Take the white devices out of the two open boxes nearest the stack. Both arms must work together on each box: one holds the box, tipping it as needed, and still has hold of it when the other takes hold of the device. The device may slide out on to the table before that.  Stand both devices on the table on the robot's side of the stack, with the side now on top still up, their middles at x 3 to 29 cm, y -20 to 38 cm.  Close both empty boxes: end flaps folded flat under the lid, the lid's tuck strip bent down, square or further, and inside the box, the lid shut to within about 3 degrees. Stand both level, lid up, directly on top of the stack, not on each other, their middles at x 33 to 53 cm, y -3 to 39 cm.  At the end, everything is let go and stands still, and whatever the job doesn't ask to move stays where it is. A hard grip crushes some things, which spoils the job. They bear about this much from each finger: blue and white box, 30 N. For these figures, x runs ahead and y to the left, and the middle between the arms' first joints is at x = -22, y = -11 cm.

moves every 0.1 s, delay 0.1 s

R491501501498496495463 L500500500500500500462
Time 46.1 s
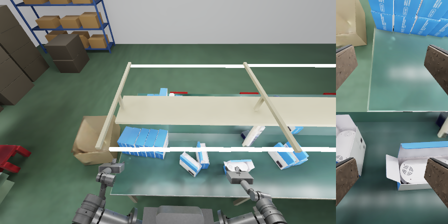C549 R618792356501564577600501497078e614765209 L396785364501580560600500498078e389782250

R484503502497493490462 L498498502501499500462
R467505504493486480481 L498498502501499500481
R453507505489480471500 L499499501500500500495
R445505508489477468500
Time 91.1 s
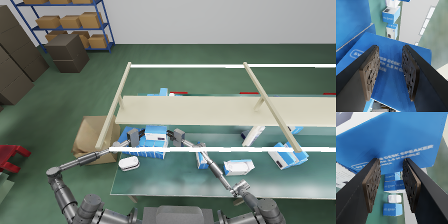C549 R493774430429525566504408539025e605775310 L443774433562530572503407536024e334716321

R497507519 L503508518
R499507506 L504508504
R499506500 L503507500
R498504499 L503504499
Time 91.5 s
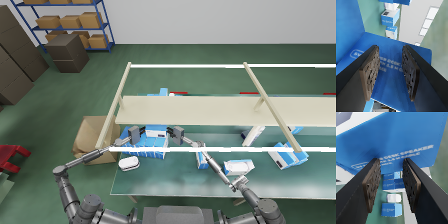C549 R493777437429525566504408538025e604771317 L443777440562529573503407536024e337720325

R502501499 L499502499
R506499498 L495500499
R507499498 L493500498
R508500499 L491500499
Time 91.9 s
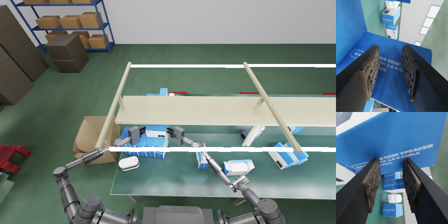C549 R494777436428524565504408539025e605771316 L444778439564529571503407536024e337722324

R505500500 L495500500
hold
hold
hold
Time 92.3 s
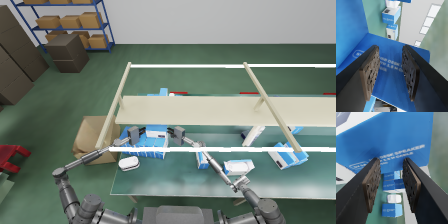C549 R494776436428524565504408539025e606772316 L443778439564530571503407536024e336722322

R504500496500500499516 L496500497500499500515
R507499493500500499516 L492499493500499500515
R510497477 L490497475
R512496461 L489496458
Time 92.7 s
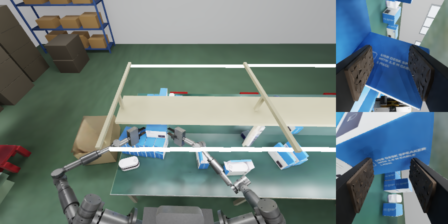C549 R496776432428525565503408539041e608773313 L441777436564529571502407536039e334722319

R512497451 L488497448501500499500
R511497445500500498500 L488498444502499498500
R518504447501500491500 L486506449508497490500
R524511451502499485500 L495506462513498485500
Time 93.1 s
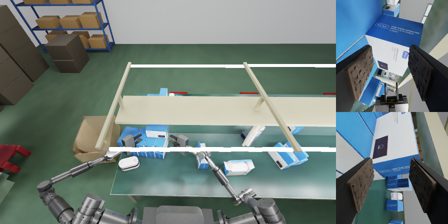C549 R500775410429527564500408539041e613780298 L437773415566522572498405531039e330727299

R515507473502500491500 L485514474508495488500
R521512476503500486500 L482515481510494485500
R517510482502499488500 L490511482510496486500
R522512477502499485500 L490512476515495479500
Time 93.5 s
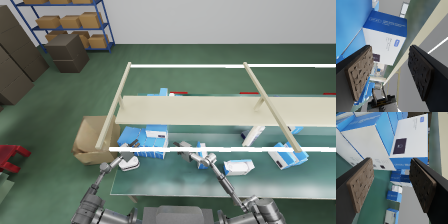C549 R508778397434538565482408536041e619783287 L432777404564497577480403513039e361772259

R535518466501500479500 L494515471519497483500
R542518463500501479500 L500515471516498487500
R545517466495504485500 L514520478508504508500
R549515468491507490500 L523521485501507525500
